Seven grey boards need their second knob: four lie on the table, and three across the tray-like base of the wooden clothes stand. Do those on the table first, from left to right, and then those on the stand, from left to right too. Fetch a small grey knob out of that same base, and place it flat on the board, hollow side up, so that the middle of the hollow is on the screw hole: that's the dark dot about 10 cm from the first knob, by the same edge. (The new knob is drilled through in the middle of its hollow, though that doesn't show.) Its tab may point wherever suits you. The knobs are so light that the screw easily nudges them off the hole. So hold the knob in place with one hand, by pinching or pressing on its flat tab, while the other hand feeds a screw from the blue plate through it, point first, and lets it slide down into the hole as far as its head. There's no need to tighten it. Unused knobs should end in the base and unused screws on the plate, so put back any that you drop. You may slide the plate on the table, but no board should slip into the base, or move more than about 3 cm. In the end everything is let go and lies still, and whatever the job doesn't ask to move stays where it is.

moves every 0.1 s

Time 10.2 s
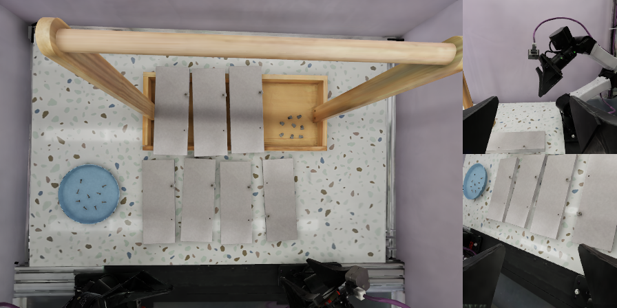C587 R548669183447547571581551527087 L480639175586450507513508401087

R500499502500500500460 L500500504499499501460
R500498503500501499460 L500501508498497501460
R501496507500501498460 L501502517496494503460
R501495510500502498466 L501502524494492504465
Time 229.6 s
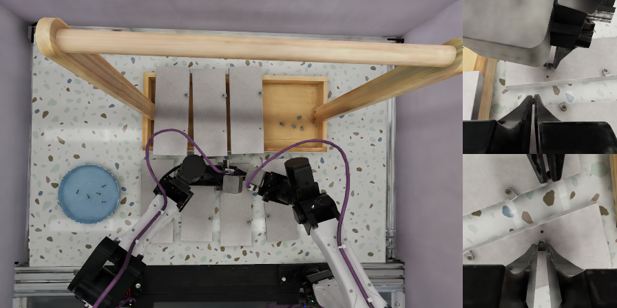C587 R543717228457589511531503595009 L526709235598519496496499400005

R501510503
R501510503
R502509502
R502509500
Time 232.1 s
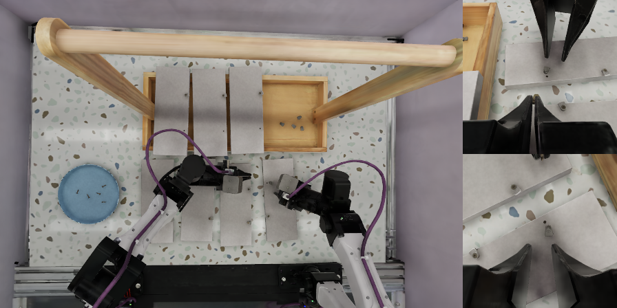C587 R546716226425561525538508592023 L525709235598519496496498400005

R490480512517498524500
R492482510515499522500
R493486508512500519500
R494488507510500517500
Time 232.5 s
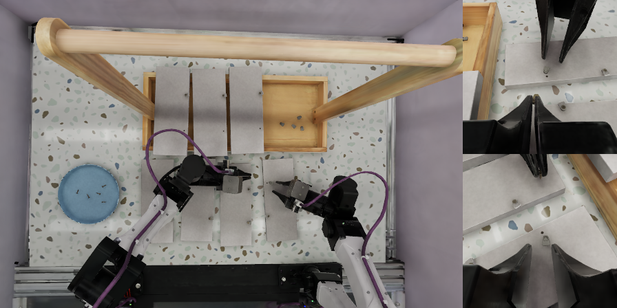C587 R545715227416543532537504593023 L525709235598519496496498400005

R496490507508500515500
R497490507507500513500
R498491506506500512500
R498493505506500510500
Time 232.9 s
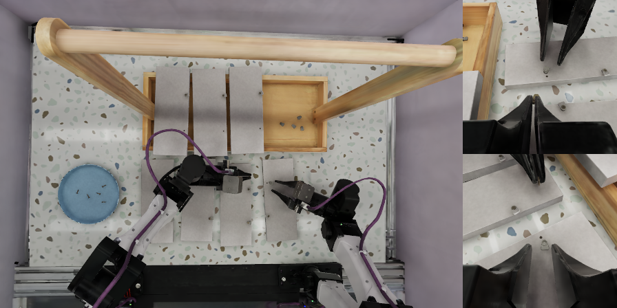C587 R545715228412531535538503592023 L525709235598519496496498400005

R498497504505500508500
R498500504504500506500
R499500505503500504500
R500499505502500503500
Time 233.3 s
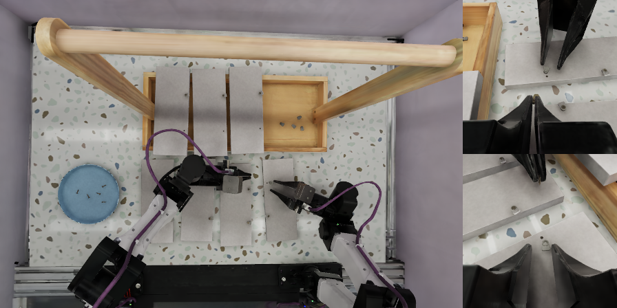C587 R544717228410526536538503593023 L525709235598519496496498400005

R500497505
R500496503
R499496502
R499497501
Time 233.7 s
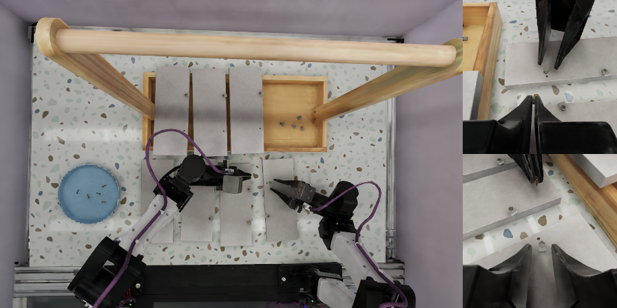C587 R544717229410525536538501593023 L525709235598519496496498400005

R499497501
R500497500
R499498500
hold
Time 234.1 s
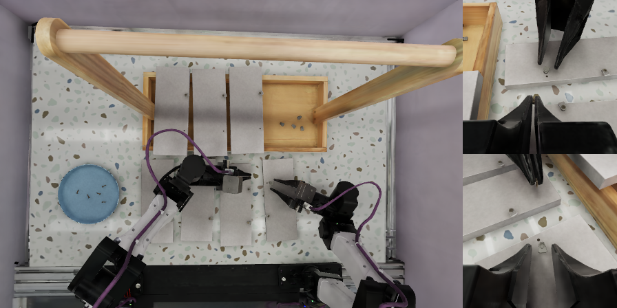C587 R544717229410524536538503593023 L525709235598519496496498400005

hold
hold
hold
R500500500
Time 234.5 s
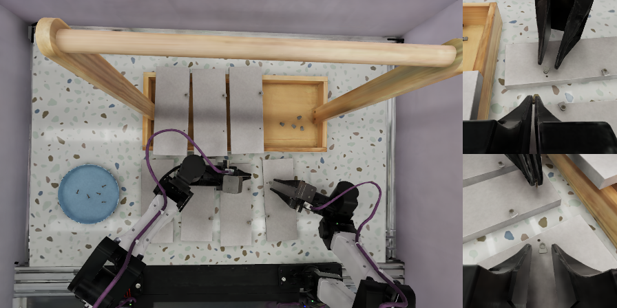C587 R544717229410524536538503592023 L525709235598519496496498400005

hold
R501500500
R501501500
R501503500
R501505500
R501507499
R501507499
R501506499
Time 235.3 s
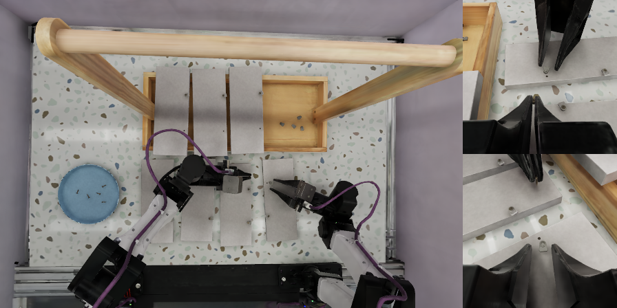C587 R544718228410524536538504592023 L525709235598519496496498400005

R501505500
R501503500
R501503500
R501503499
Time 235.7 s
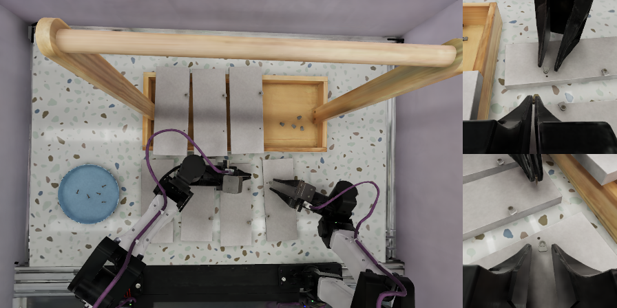C587 R544718229410524536538504593023 L525709235598519496496498400005

R501503499
R501503499
R501503500
R501503500
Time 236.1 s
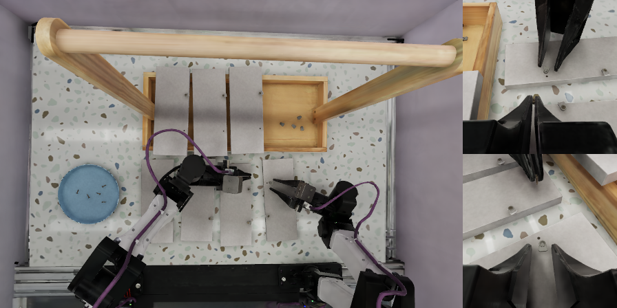C587 R544718229410523536537503593023 L525709235598519496496498400005

R501503500
R501503500
R501503500
R501503500
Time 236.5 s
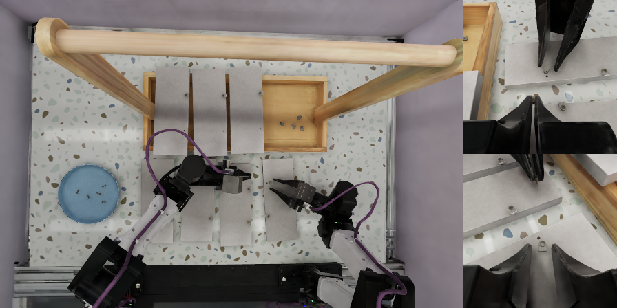C587 R544718229409523536537502593023 L525709235598519496496498400005

R501503500
R501503500
R500502499
R499501499499500499500
R499501499499500499484
R499501499499500499484
R498501499498500499489
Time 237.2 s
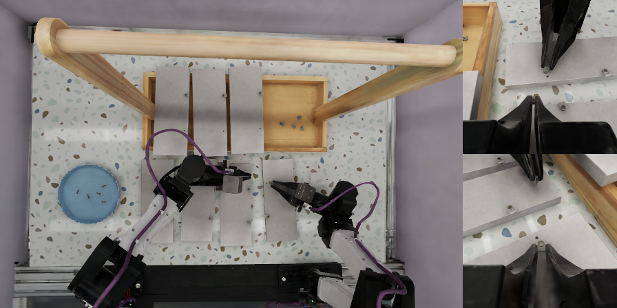C587 R544718229410523536537501593009 L525709235598519496496498400005

R498501498
R498501498
hold
hold
hold
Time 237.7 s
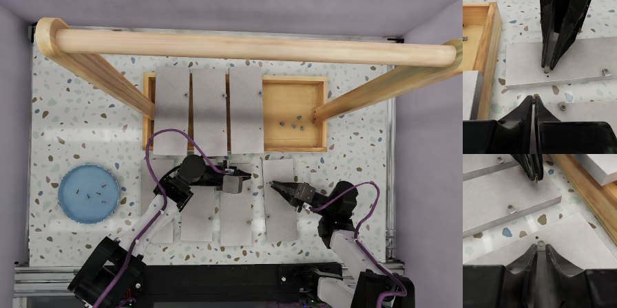C587 R544718229410524536537501593009 L525709235598519496496498400005

R500499500
R500498500
R500495500
R500492501
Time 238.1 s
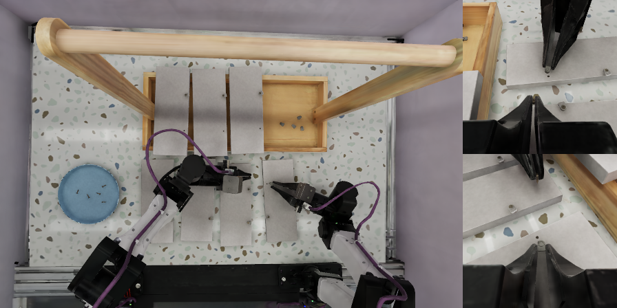C587 R544718228410525536538503592009 L525709235598519496496498400005

R499491502
R499490503
R499490504504499501500
R499490505504499501500
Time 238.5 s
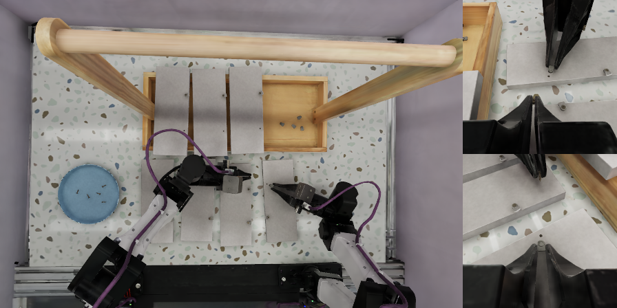C587 R544718227411527536539506592009 L525709235598519496496498400005

R499490506505499501500
R499490506505499501500
R499490506505499501500
R499490506505499501500
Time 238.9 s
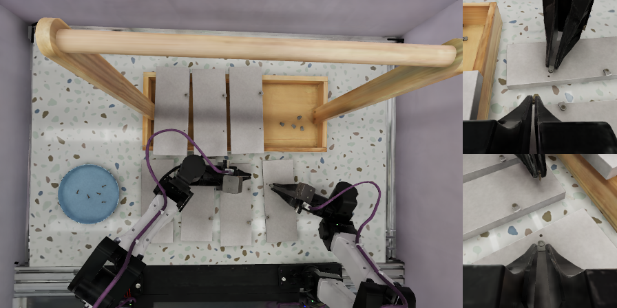C587 R544718227411527536539506592009 L525709235598519496496498400005

R499490506505499501500
R499491506506498501500
R500491506506498501500
R500492506505498501500
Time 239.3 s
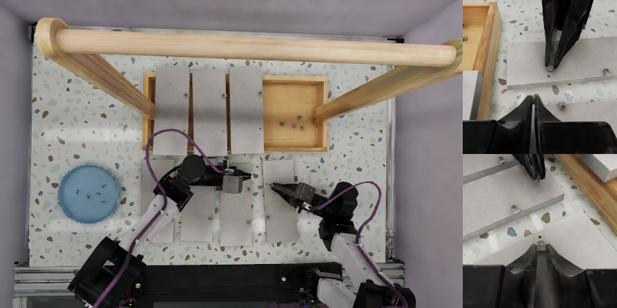C587 R544718227411527536539505592009 L525709235598519496496498400005

R500493504504498501500
R499495502503498501500
R499497500
R499498499
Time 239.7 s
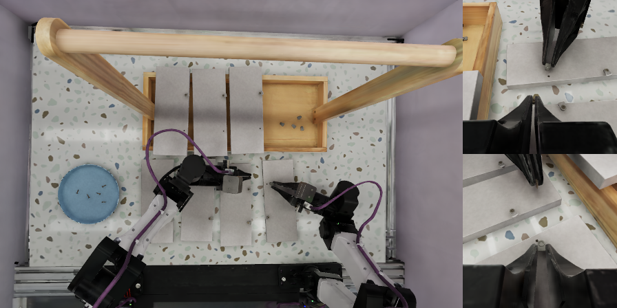C587 R544716228410525536538504593009 L525709235598519496496498400005

hold
hold
hold
hold
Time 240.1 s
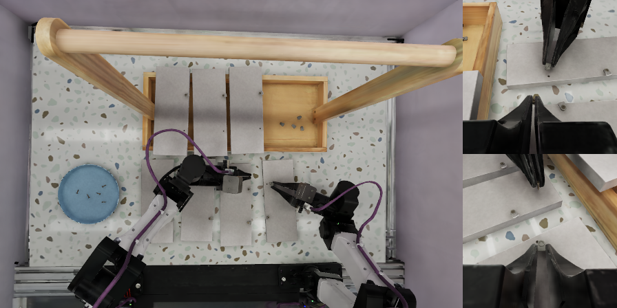C587 R544716228410524535537502593009 L525709235598519496496498400005

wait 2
R499501499 L502500499500501500496
R497502499 L503501498500502500496
R495502498 L507502497500505500496
R493502498 L511503495500508500496
R494503498 L515503494500511500496
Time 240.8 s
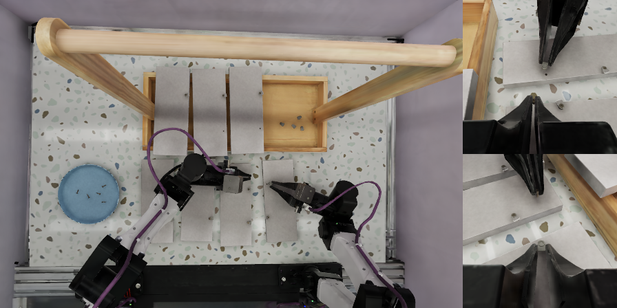C587 R542715229409524534535501594009 L526711234598520493493497400005

R496506497498502500500 L518501493501513500496
R500509496497503500500 L519499492501513499496
R501512495496504499500 L518499491501513499496
R501514494495504499500 L514500491501511499496
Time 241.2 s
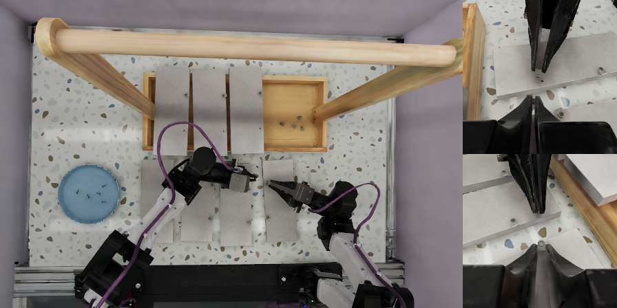C587 R542714230409522535535498594009 L530712233597520483483496401005

R501515494494503499500 L513500492501510499496
R501516494494503499500 L512500492501510499496
R501517494494503499500 L513498493501510499496
R501517494494503499500 L513498494501509499496
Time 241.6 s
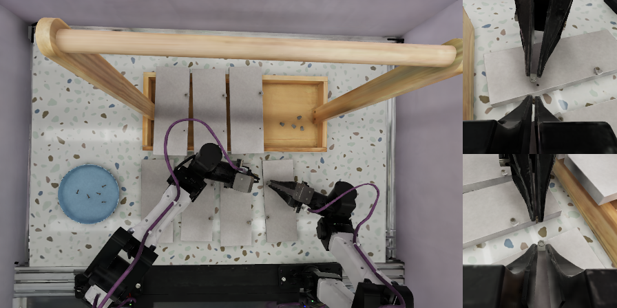C587 R542714230409522535535498594009 L532713232595520476476496403005

R501516494494503499500 L511498494501508499496
R501515494494503499500 L509498495501506499496
R501515493494503499500 L507498496501504499496
R501515493494503499500 L506497497501503499496
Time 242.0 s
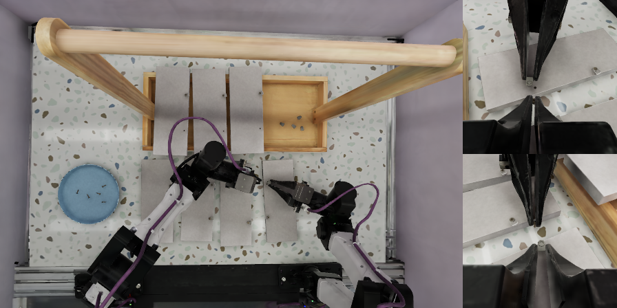C587 R542715230409522535535498594009 L533713231594520473473495404005

R501515493494503499500 L506496498501503499496
R501513494494503499500 L506496498501503499496
R501507497496502500500 L506496498501503498496
R501502500 L506496499501502498496
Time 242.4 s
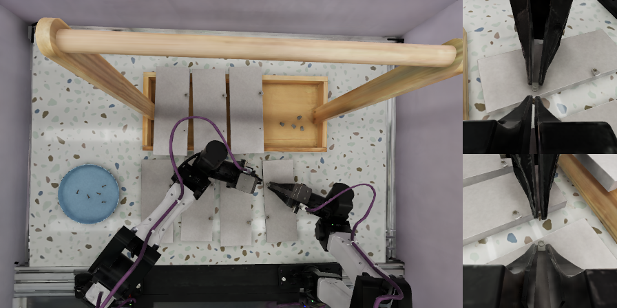C587 R542718228410524536537502593009 L534713230594520471472496404005

L503498499
L502498500
L501497501
L501497502
L501498502
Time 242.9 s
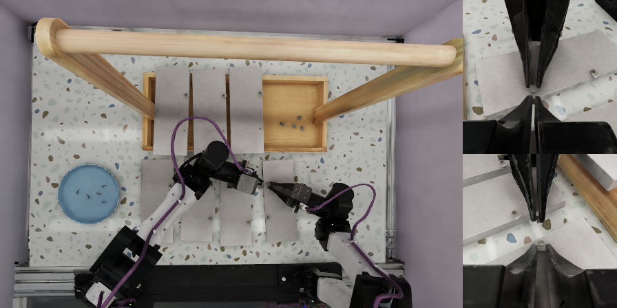C587 R542718228410524536538503593009 L535713230594519470471496405005

L501498501
hold
hold
hold
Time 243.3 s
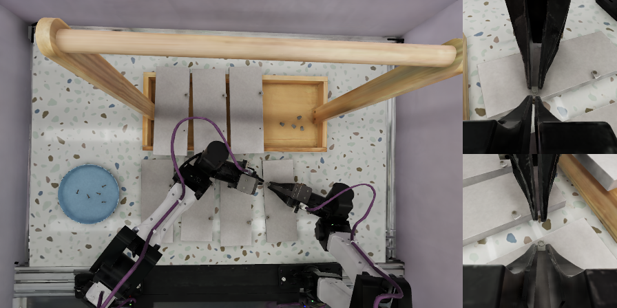C587 R542718228410524536538503593009 L535712230594519471471497404005

hold
hold
L501501499
R500501499 L502501499
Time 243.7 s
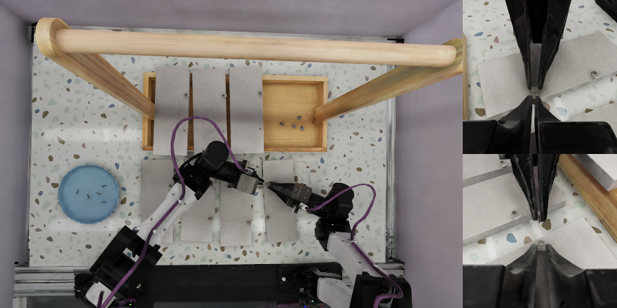C587 R542718228410524536538503593009 L535712230594519471471497404005

R500502499 L506502498
L509503497
L509503498
R499501500 L509503500
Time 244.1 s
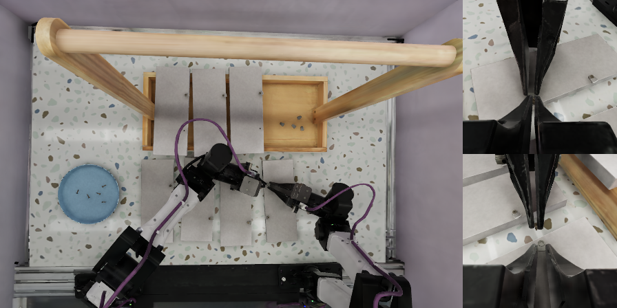C587 R542718228410524536537503593009 L537713228593518469469496405005

L509503502
L508502504
L507503504502498501496
L506504504502497501496
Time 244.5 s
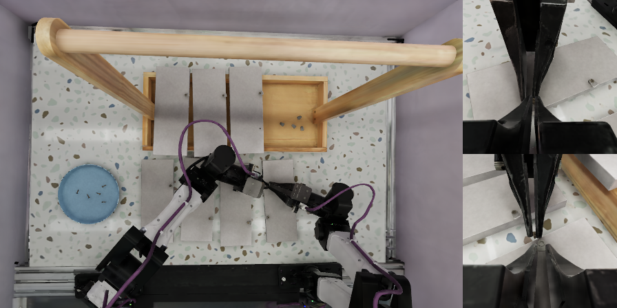C587 R542718228410524536537503593009 L539713227593518468468496405005

L505504505501497501496
L503505506501497501496
L502504506501497501496
L502503506501497501496
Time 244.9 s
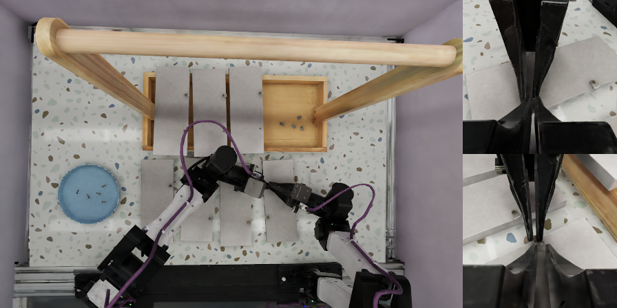C587 R542718228410524536537502593009 L540714227593518468468496405005

L502501506502497501496
L502501506502497501496
L502501505
L501501503
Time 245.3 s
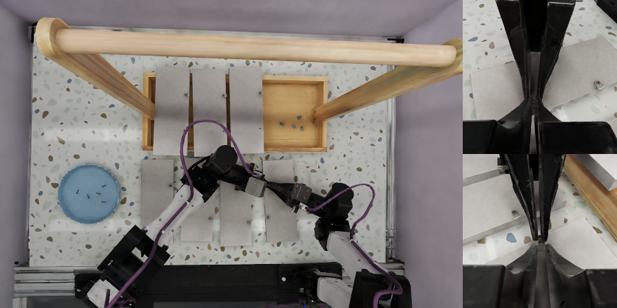C587 R542718228410524536537502593009 L540714228594519470470497405005

L500501501
hold
hold
hold
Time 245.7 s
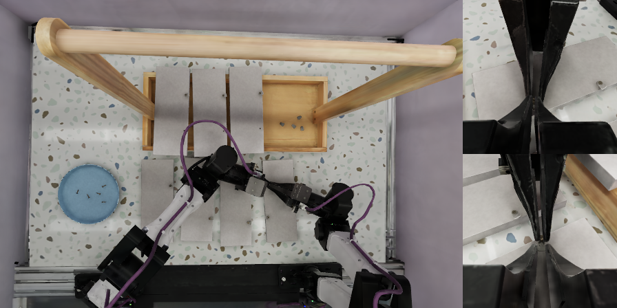C587 R542718228410524536537502593009 L540714229594519471471497404005

hold
hold
hold
hold
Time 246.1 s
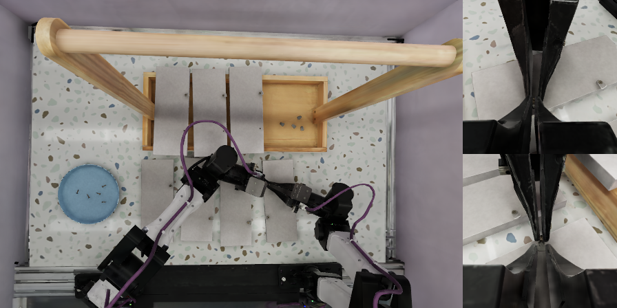C587 R542718228410524536537502593009 L540714228594520471471497404005

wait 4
L500500500
hold
L500501500
L500502500
L499503500
L499504500
L499504499
L499505499
L499505500
L499505500
L499505500
L499505500
L499504499
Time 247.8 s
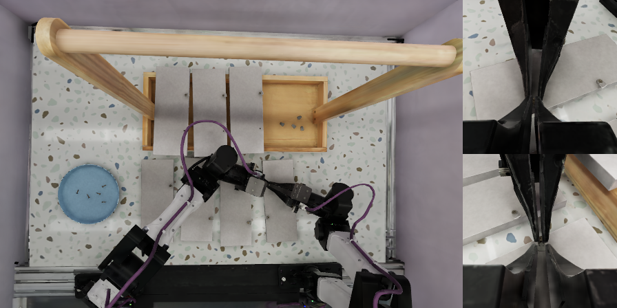C587 R542718228410524536537502593009 L540715228594520471471496404005

L500503500
L500500500
hold
hold
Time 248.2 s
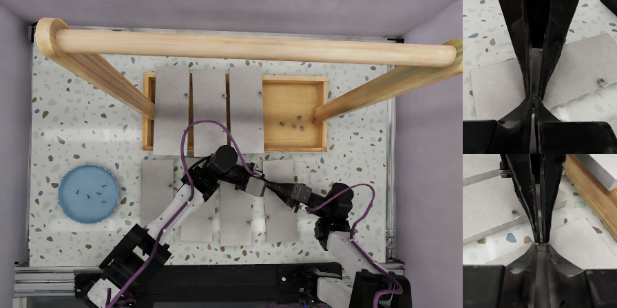C587 R542718228410524536537502593009 L540715229594520471471497404005

hold
L499501499
L498501499
L497501499
L496501500
L496501500
L496501500
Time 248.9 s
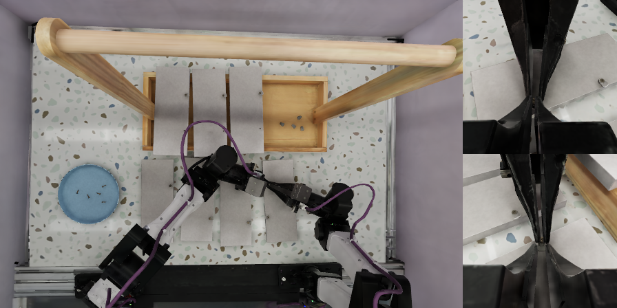C587 R542718228410524536537502593009 L541715229594520471471498404005

L496501499
L497501499
L497501499
hold
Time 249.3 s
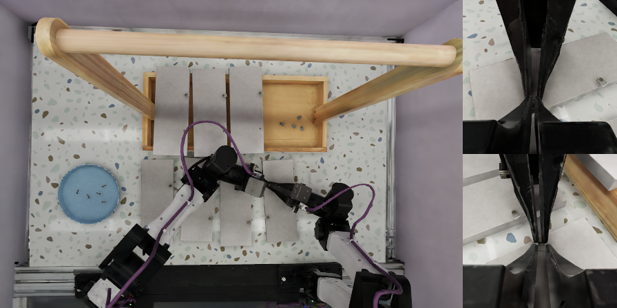C587 R542718228410524536537502593009 L540715228593520470470498405005

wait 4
L499500499
L499501499
L499502499
L500503499
L500504499
L500505499
L500504499
L500504499
L500504499
L500504499
L500504499
L500504499
L500504499
L500504499
L500504499
L500504499
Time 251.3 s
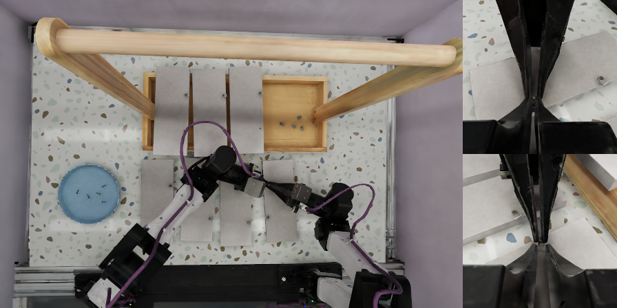C587 R542718228410524535537502593009 L540716228594519470470498405005

L500503499
L499502499
L499502500
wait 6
L500500500
L500499500499500500514
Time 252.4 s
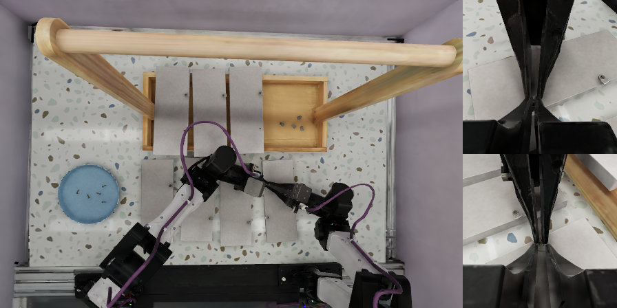C587 R541718228409524535537503593009 L540717228593519470470498405005

L500500500499500500510
L500500500499500500509
L501499502
L501498502
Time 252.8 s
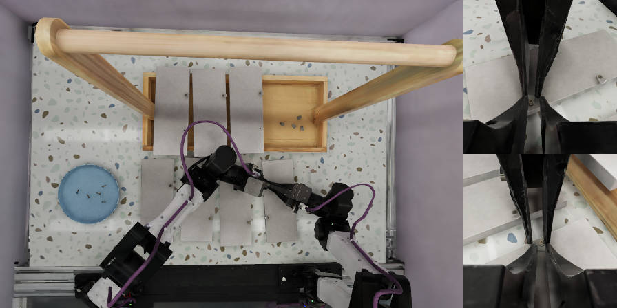C587 R541718228409524535537503593009 L540717228593519469470496405015

L501498502
L501498502
L501498502
L501496502
L501494502
L499491503
L497488503
L493487504
L491486505
L490484505
L490481505503500498500
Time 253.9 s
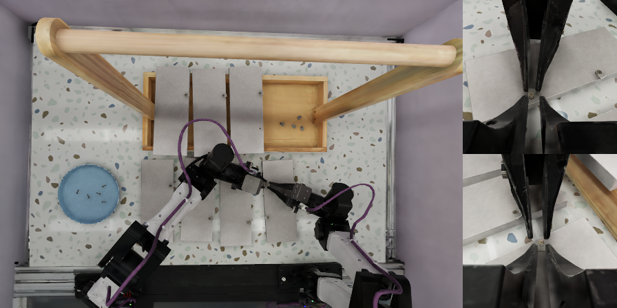C587 R541718228409524535537503593009 L538718228593520470470493405015

L490480504503500499500
L490479504503500499500
L494478503504500498500
L497476503506501496500
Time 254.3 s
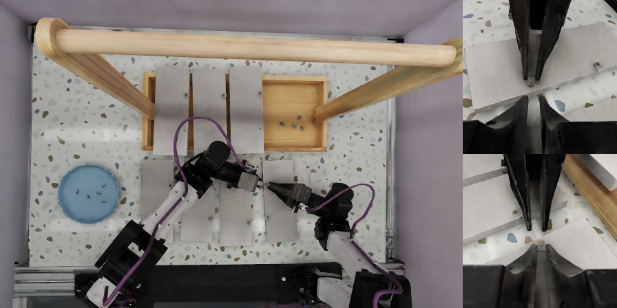C587 R541718228409524535537503593009 L534719229593521470472490405015

L500474502506501496500
L501474503507501495500
L501474503507501495500
L501474503507501495500
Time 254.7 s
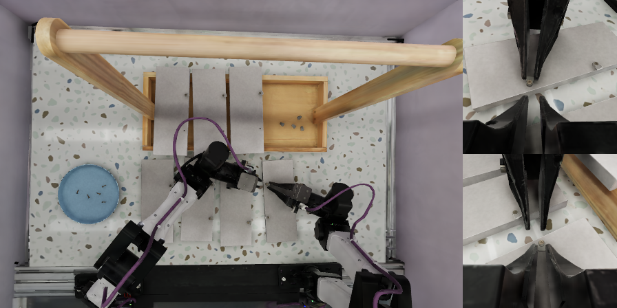C587 R541718228409524535537503593009 L534718229593521470472491405015

L502475503506501495500
L502482503505501497500
L501493501502501498500
hold
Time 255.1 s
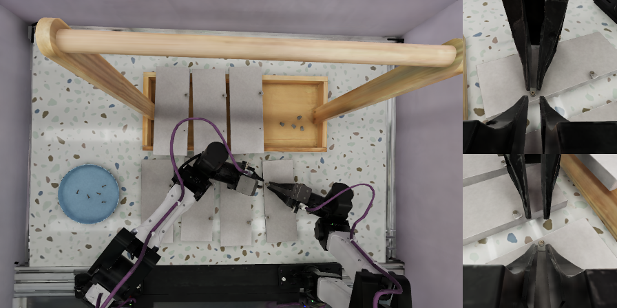C587 R541718228409524535537503593009 L535711229594519470470497405015

L500504501
L500504501
L501504501
L501504501
L501504500
L501504501
L501504501
L501504501
L501503501
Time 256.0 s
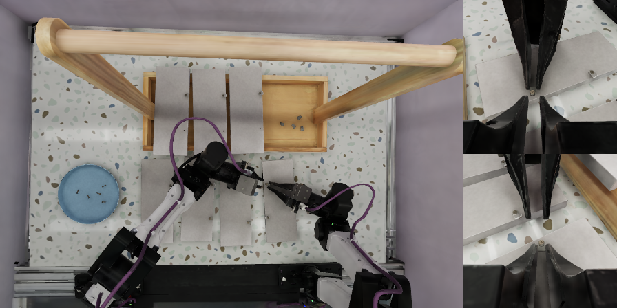C587 R541718228409524535537503593009 L534712229594519470470497405015

L501502501
hold
L501498501
L501498501
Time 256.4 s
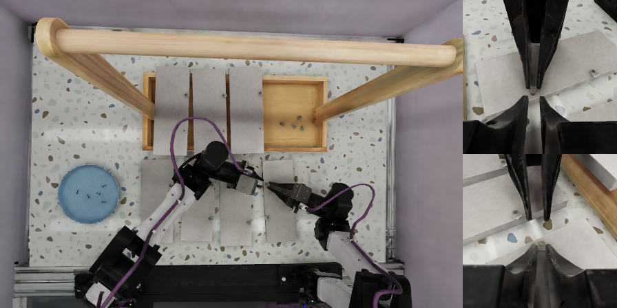C587 R541718228409524535537503593009 L535712230594519470470497405015

hold
hold
hold
hold
R500500500501500500517
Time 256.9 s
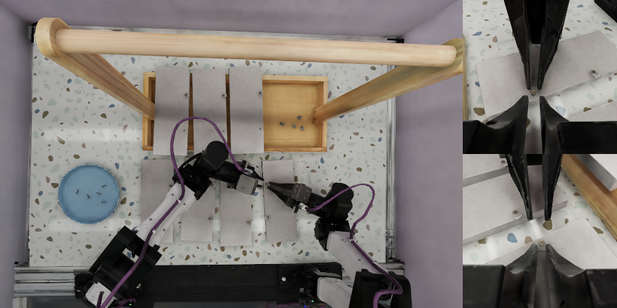C587 R541718228409524535537503593010 L535712230594519470470497405015

R500500500501500500517
R500500500501500499515
R501500503
R502500503
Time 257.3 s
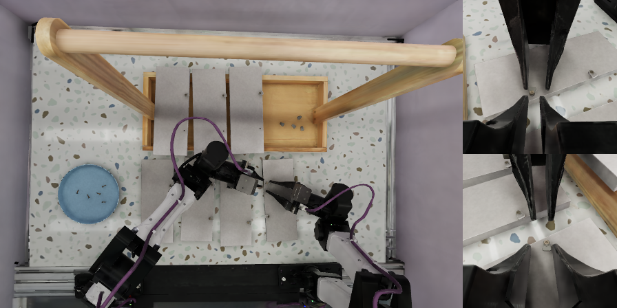C587 R541718227409523534536503593025 L535712230594519470470497405015

R502500503
R502500503
R501500503 L500499499
R502499503
R503496504 L500497499
R505493504501502499500 L499495500
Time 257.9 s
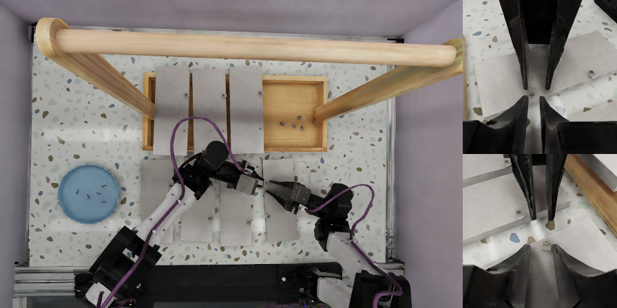C587 R541718227409524535536502593026 L535712230594519470470496405015

R505486503 L499492500
R506480501 L498489500
R506473501500500502500 L497485500
R506466503501500503500 L496481501
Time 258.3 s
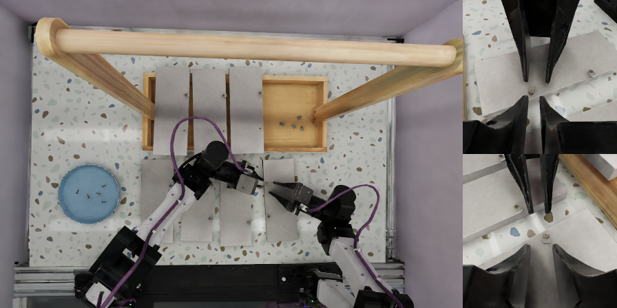C587 R544717226412530538541506591026 L535713230593519470470496405015

R501460508499501503500 L495477501
R498458510497503503500 L494472502
R495460515490508502500 L493467503
R492462518483512503500 L493464503503500498500
